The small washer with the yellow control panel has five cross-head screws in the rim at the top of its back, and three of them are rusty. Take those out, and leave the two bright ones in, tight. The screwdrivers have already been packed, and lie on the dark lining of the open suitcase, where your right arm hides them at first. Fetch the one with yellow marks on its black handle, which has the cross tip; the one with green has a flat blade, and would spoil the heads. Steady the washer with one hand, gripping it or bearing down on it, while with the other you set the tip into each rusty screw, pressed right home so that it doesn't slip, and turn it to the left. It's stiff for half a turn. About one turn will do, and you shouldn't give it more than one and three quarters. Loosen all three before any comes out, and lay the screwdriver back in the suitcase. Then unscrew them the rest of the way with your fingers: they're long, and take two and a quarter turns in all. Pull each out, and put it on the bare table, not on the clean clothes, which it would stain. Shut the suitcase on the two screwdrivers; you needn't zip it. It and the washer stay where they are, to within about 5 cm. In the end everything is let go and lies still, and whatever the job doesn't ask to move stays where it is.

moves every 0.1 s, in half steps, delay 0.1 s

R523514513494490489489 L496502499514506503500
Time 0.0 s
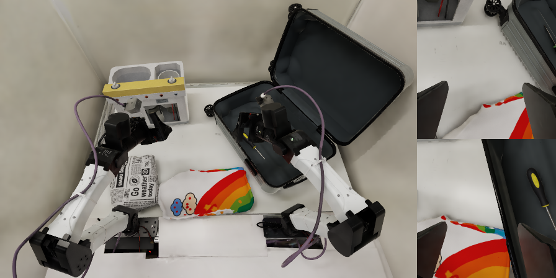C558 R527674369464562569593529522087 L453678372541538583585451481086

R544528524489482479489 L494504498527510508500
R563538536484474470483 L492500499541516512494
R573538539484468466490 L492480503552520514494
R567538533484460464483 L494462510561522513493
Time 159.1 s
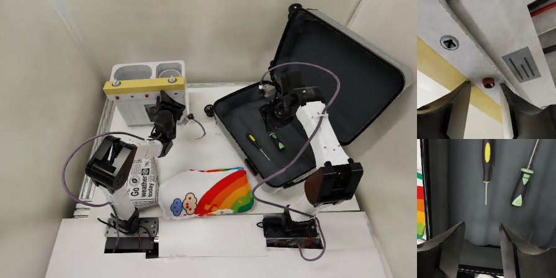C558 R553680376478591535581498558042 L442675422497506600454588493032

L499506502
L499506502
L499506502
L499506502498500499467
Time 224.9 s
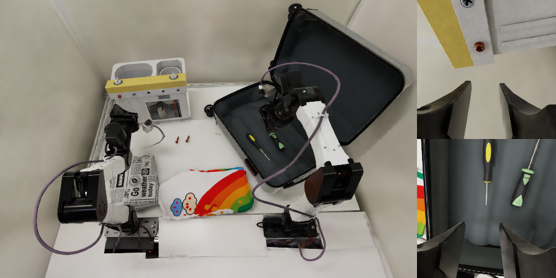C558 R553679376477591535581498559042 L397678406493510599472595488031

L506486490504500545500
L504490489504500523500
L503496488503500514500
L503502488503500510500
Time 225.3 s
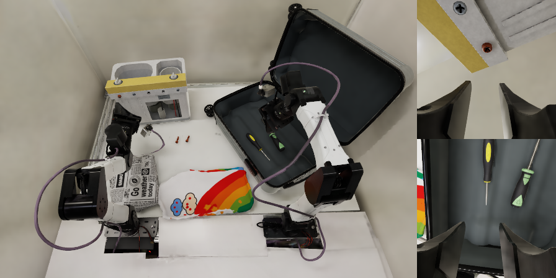C558 R553679376477591535581498559042 L398675406492508599456589489031

L502504490
L501502492
L501498496
hold
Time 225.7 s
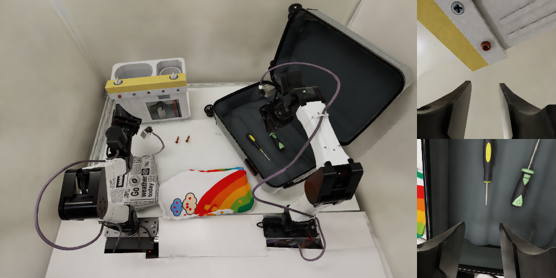C558 R553679376477591535581498559042 L398676405492507599454588490031

hold
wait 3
L496502526
L492500546
L492498553
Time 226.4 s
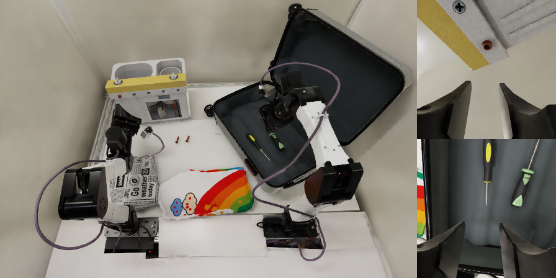C558 R553679376477591535581498559042 L398678406492508599454588489031

L492484559
L490470552506500500500
L488470551506500500500
L491474546506500500500
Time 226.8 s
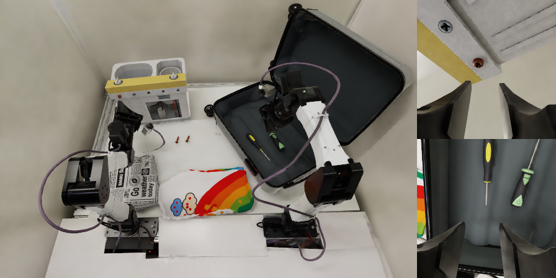C558 R553679376477591535581498559042 L397678413492509599454588488031

L493478534
L495482530
L495480530
L495478535
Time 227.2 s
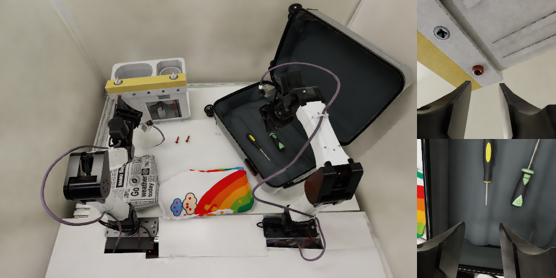C558 R553679376477591535581498559042 L397678416491510599455588487031

L495478535
L495478535
L495478530
L495478524
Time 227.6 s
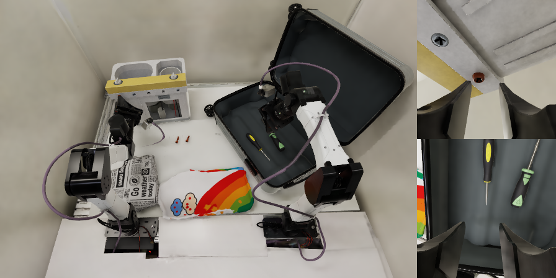C558 R553679376477591535581498559042 L397678419491509599454588488031

L495480519
L496482516
L496482516
L498482516
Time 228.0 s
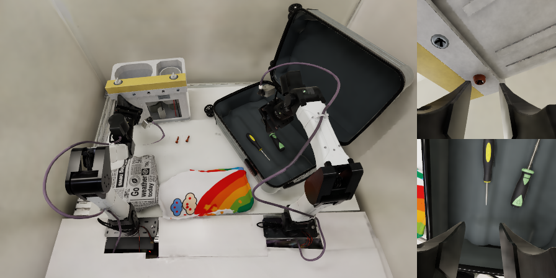C558 R553679376477591535581498559042 L396678419491509599454588488031

L497484514
L499494508
L500502504
L501506503
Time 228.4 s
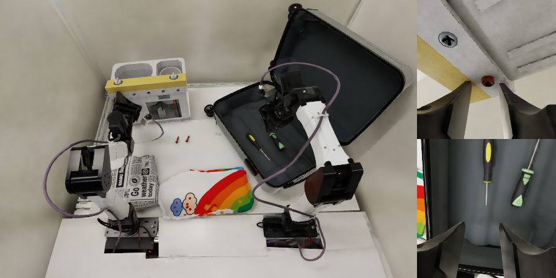C558 R553679376477591535581498559042 L396675421491506599454588491031

L501506503
L501506503
L501506503
L501504503
L501506503
L501506503
L501504503
L501504503
L499504502498500499468
L501504503498500499468
L499506502498500499480
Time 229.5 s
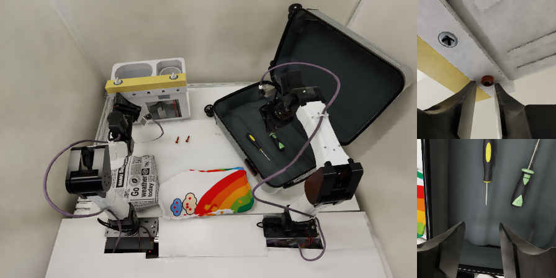C558 R553679376477591535581498559042 L395676421491507599454588489011

L506498500501504498489
L506498500501502498489
L506498500501502498489
L506498500505502455490
L506498500509502413490
L506498500514502372490
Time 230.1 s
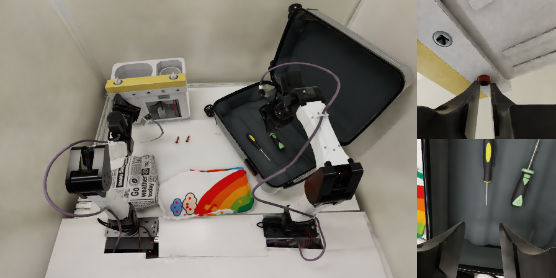C558 R553679376477591535581498559042 L395676421491507599463592491011

L505500498514502351490
L506498496516500339490
L506498496517500332490
L508496497518500329490
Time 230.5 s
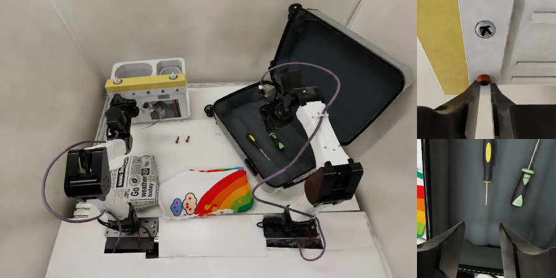C558 R553679376477591535581498559042 L394680421494505600527596496011

L510496495519502327490
L510494495519502327490
L512492496519502327490
L510492495519500327490
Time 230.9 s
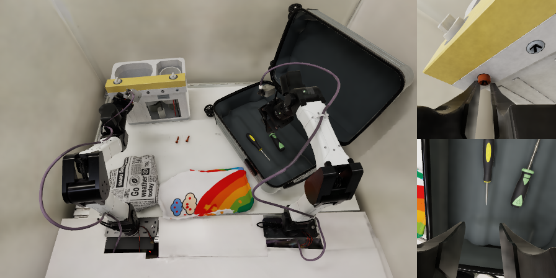C558 R553679376477591535581498559042 L397683422496502600585552502011

L510492497519498327490
L510490497519498327490
L510488497519496327490
L512482498522496330500
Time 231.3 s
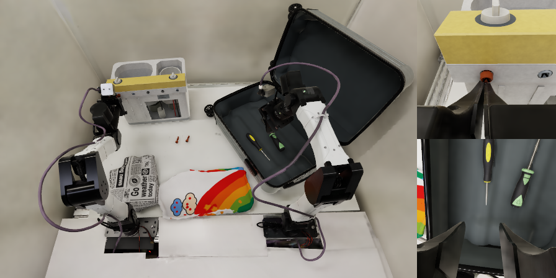C558 R553679376477591535581498559042 L400685422493500600597478507000

L514480497522498330500
L500500500500500500500
L500500500500500500500
L501496498501500520500
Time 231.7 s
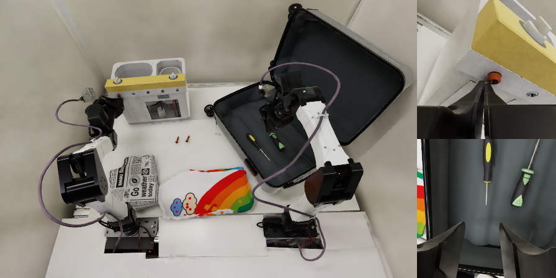C558 R553679376477591535581498559042 L401686422491503600583444509000

L503490499
L503492497
L503490497
L503488497
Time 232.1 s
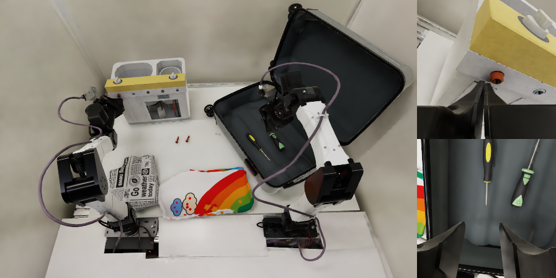C558 R553679376477591535581498559042 L401687422491503600583445509000

L503488497
L501488496
L501490496
L501490496
L503490497
L501490496
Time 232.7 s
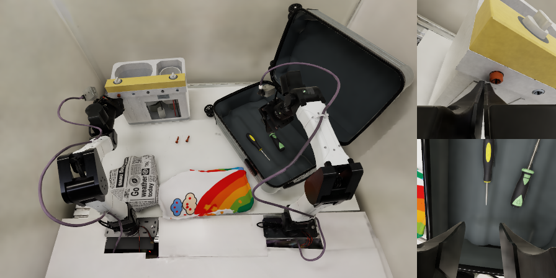C558 R553679376477591535581498559042 L401686423491503600582443508000

L500492496
L500494496
L500494496
L500496483502500507500
L501498470500500511500
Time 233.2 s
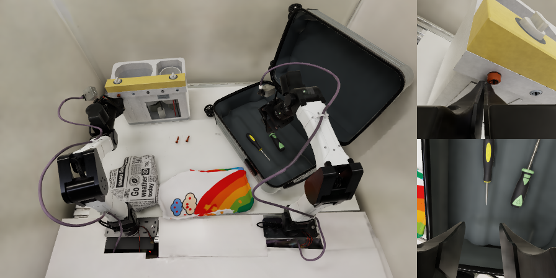C558 R553679376477591535581498559042 L402685422491501600582443508000

L503506465497500514500
L500510474497500514500
L501500481498504527532
L504490484502506539532
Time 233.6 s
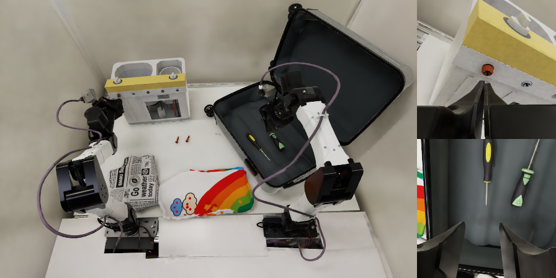C558 R553679376477591535581498559042 L402682418491498600584446507005

L504494489496506582526
L503498493492504619500
L503510497485502651500
L496520499482498665500
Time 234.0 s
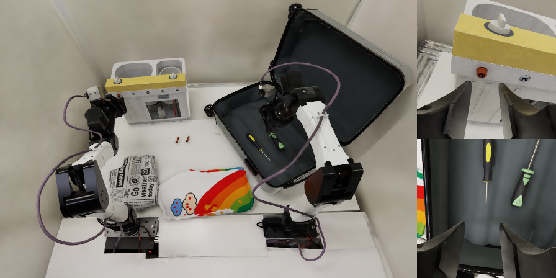C558 R553679376477591535581498559042 L402679417496494600599486503031

L488524497479496672500
L484522498480494677500
L481518499481492679500
L483518500482494682500
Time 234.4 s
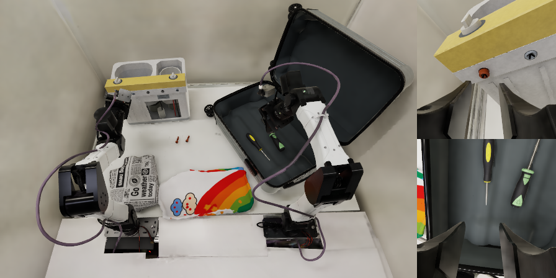C558 R553679376477591535581498559042 L399678416499497600580560502031

L486522503480492681500
L487526506479492683500
L491528505477492684500
L496524505479494685500
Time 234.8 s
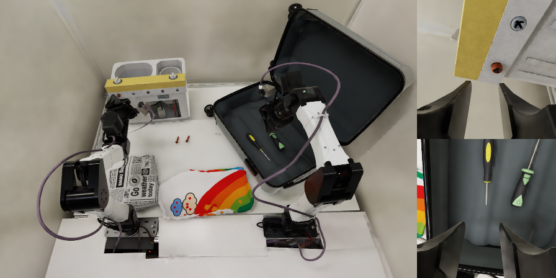C558 R553679376477591535581498559042 L395675415497501600513599499031

L498520506482496639500
L500518506487498592500
L502518507490500552500
L500522506491500529500
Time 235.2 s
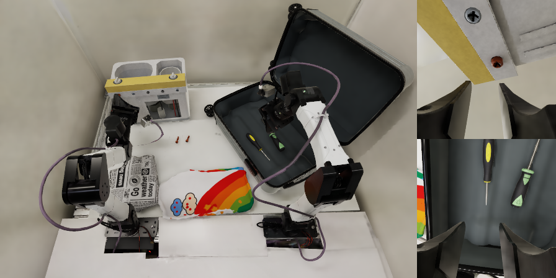C558 R553679376477591535581498559042 L396671415494502600461592496031

L498532506489500517500
L497536507487500510500
L497538507489500506500
L495536507490500505500
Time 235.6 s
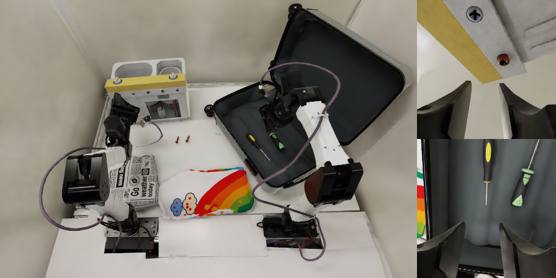C558 R553679376477591535581498559042 L397671416494502600455589495031

L496530505490500503500
L497514501
hold
hold
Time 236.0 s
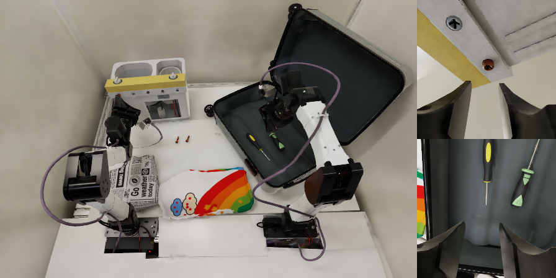C558 R553679376477591535581498559042 L396675416493506600454589492031

hold
L500504511
L500506517498502499500
L499506523496502499500
L499502525
L498488527
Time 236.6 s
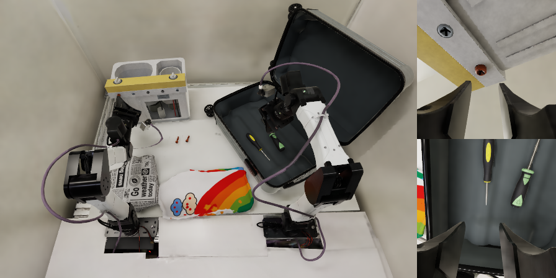C558 R553679376477591535581498559042 L396679417494510599454588489031

L499478530
L498476527505502498500
L498478527
L498478527
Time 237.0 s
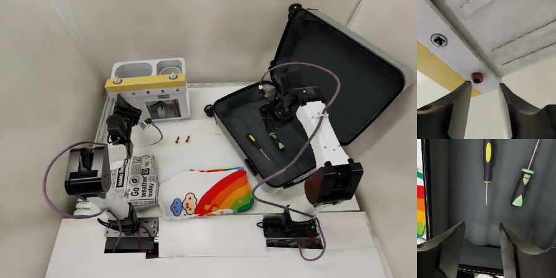C558 R553679376477591535581498559042 L396679420495510599454588489031

L497478523505500498500
L499480519
L499480514
L499478514
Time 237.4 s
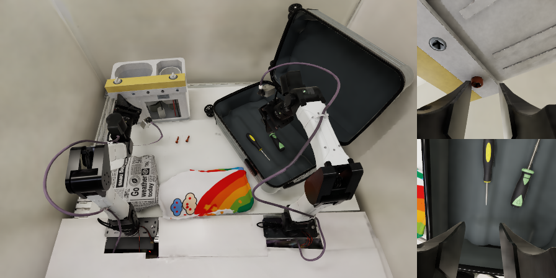C558 R553679376477591535581498559042 L396679421495510599454588489031

L499478514
L499478514
L499482513
L500492506
hold
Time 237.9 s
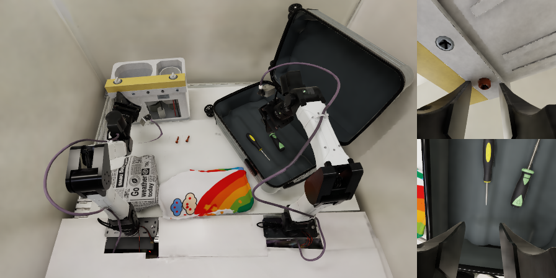C558 R553679376477591535581498559042 L396676422495508600454588491031

hold
L499498502501500498468
L500500500501500498468
L500506500498500499480
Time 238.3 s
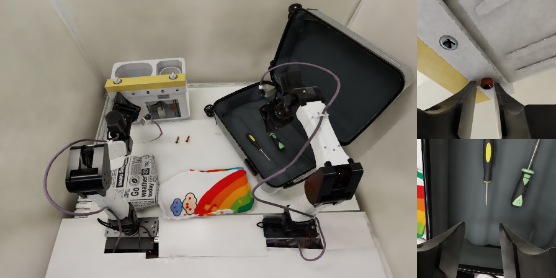C558 R553679376477591535581498559042 L396676422495508600454589491013

L500500500500500500488
L500502500500500500488
L502502501501500498488
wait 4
L501500498502500484490
L499500497502500467490
L499500497505500433490
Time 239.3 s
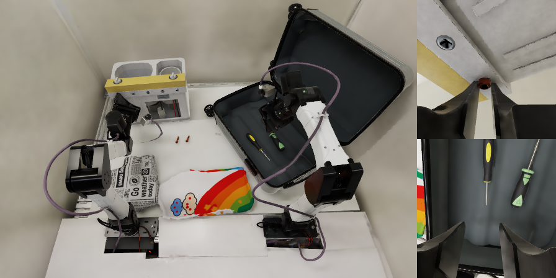C558 R553679376477591535581498559042 L396676422495507600458590491013

L499500497505500405490
L499502497504500386490
L499502497504500375490
L499502497504500370490
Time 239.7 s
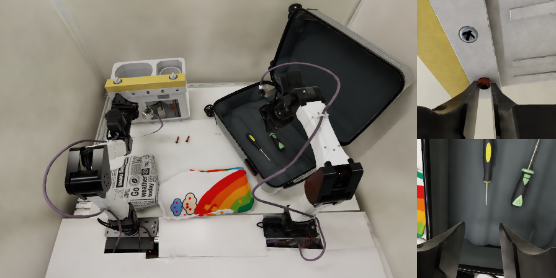C558 R553679376477591535581498559042 L395678422498505600501600495013

L501502498505500367490
L501504498503500366490
L501504498504500364490
L503504497504502364490
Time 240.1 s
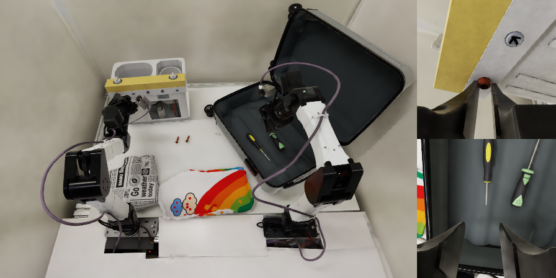C558 R553679376477591535581498559042 L396681422498502600557582500013

L503504497504502364490
L503504497506502365490
L506506496506502365490
L506506496506502365490
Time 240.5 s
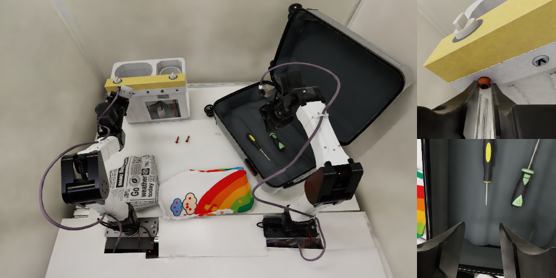C558 R553679376477591535581498559042 L398682423498498600594533503013

L506506496504502364490
L506504496503502366490
L508504497503502366490
L508506497505502367490
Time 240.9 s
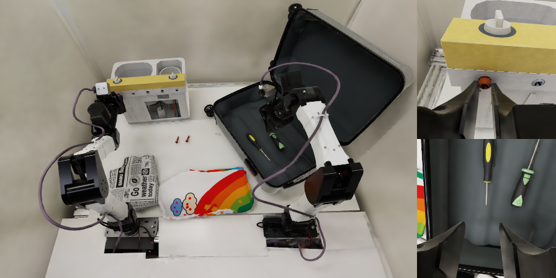C558 R553679376477591535581498559042 L401682423495496600596472503013

L508504497505502367490
L508504497507502367490
L508504497507502367490
L510504497510502366490
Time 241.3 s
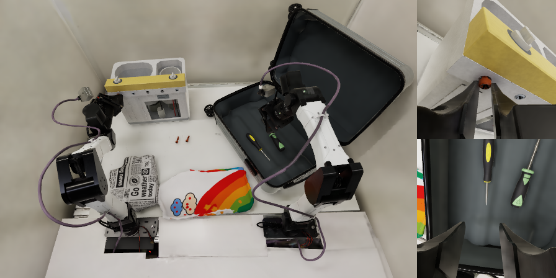C558 R553679376477591535581498559042 L403681423492498600562421503013

L510504497510500366490
L510504495512500367490
L509502493512500367490
L507502492512500367490
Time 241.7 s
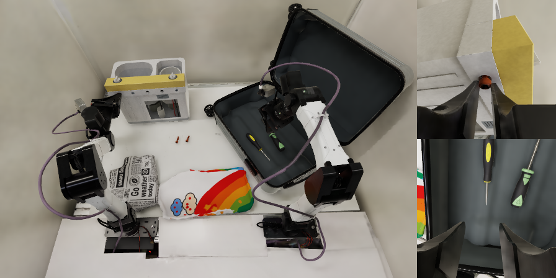C558 R553679376477591535581498559042 L403678424490500599504400500013

L507502492511500369490
L507500492508500402519
L507500492505500438519
L507500492504498469518
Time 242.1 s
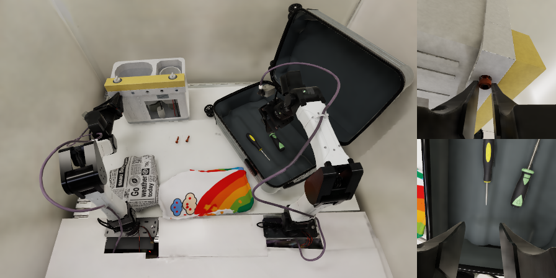C558 R553679376477591535581498559042 L403676424489502599455411497029

L506498490503498486500
L504500489504498495500
L506502490
L506504490
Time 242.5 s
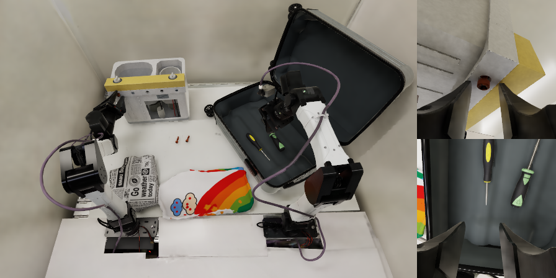C558 R553679376477591535581498559042 L403675424489502599449414496031

L506504491498500544500
L502500494494500590500
L501496496494500631500
L499490497491502653500
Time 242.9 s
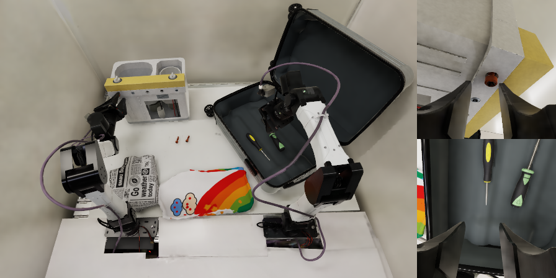C558 R553679376477591535581498559042 L405679423489501599472404497031

L498484499489502663500
L495480502489502670500
L492478503490502672500
L493482502489502674500
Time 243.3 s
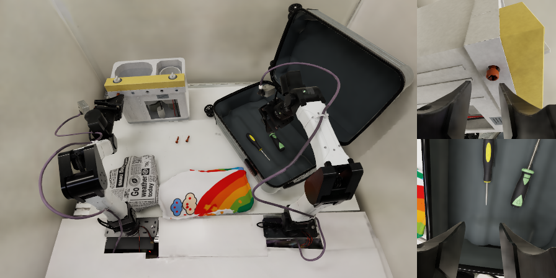C558 R553679376477591535581498559042 L405683422492498600543410502031

L493484502489502674500
L488482502489502674500
L486476503491500675500
L484470502491500675500
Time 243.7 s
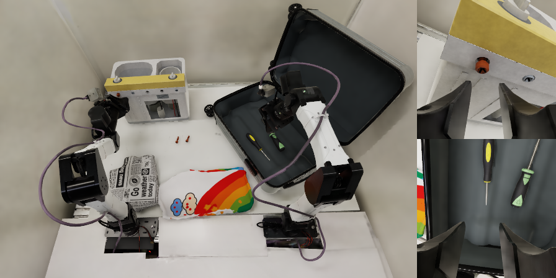C558 R553679376477591535581498559042 L404688422497500600594466503031

L482466502493500676500
L480464501494500674500
L478462500494498674500
L481466499494498674500
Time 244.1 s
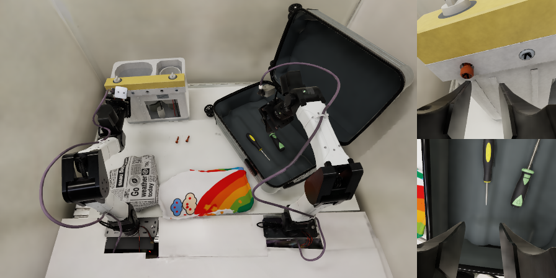C558 R553679376477591535581498559042 L400687422500503600591542499031

L484470498494498674500
L486474499494500674500
L492478503497502645500
L494488504495502616500
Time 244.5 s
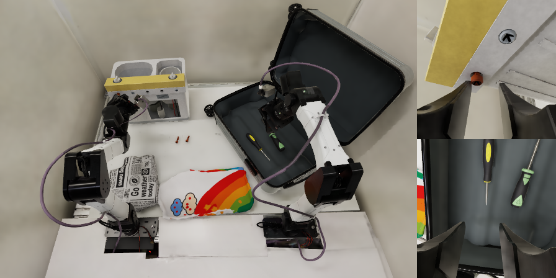C558 R553679376477591535581498559042 L396681422499505600536593496031

L494492504496500576500
L497490501499500547500
L497494501499500525500
L499500502499500514500
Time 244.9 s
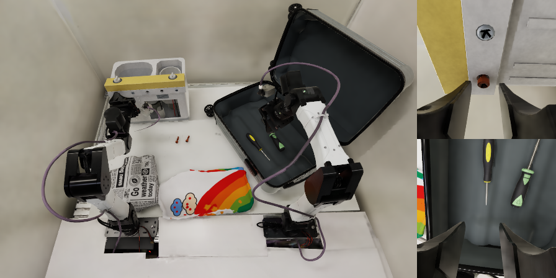C558 R553679376477591535581498559042 L395678422498505600509599495031

L499504502498500510500
L499504502497500507500
L500506500498500506500
L500506500
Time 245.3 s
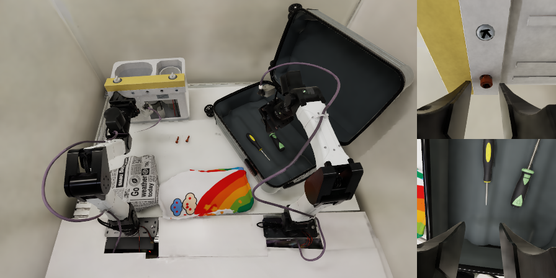C558 R553679376477591535581498559042 L395678422497505600505600495031

L500506500
L500506500
hold
hold
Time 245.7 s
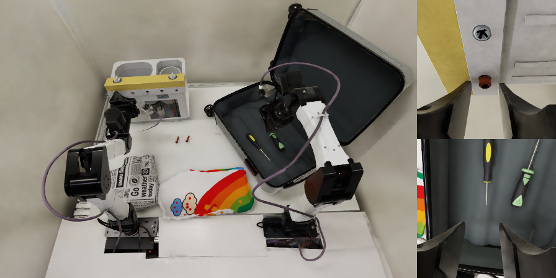C558 R553679376477591535581498559042 L395678422497506600504600494031

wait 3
L496498505
L494498509
L494498509
L495494507
L496488505
